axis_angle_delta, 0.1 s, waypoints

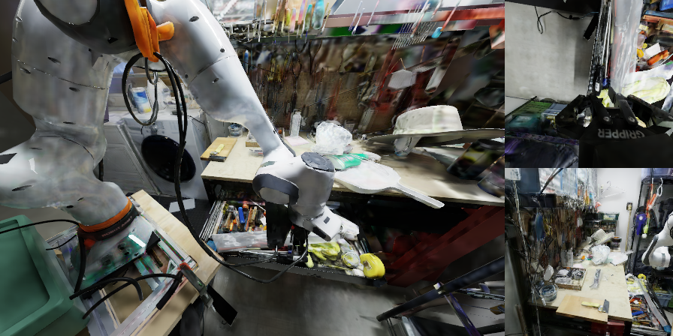R 307 -480 -72, -2 -1 -100, 83 56 -2, 35. Camera 30 -523 442, 64 49 -59, 59 -81 -2

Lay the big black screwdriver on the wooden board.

position: 0.7 -1.3 -3.7; rotation: 0.05 -0.28 -0.96 4.3; gripper: 3.4
